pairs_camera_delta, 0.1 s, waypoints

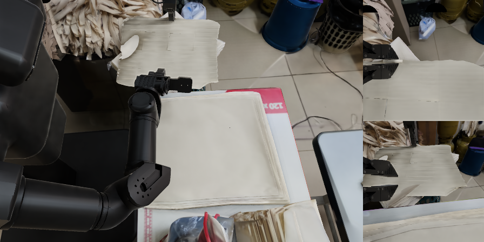R -77 -171 1069, 6 -30 95, -5 95 30, 20. L -45 -505 1310, 3 12 99, -7 99 -12, 9. Camera 886, 0 -44 -90

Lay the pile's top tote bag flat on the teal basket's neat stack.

R: position x=+2 y=-7 z=-19 rotation rx=+0.2 ry=+0.0 rz=+0.1 grip=+2 | L: position x=-2 y=-6 z=+8 rotation rx=+0.0 ry=-0.2 rz=+0.2 grip=-9
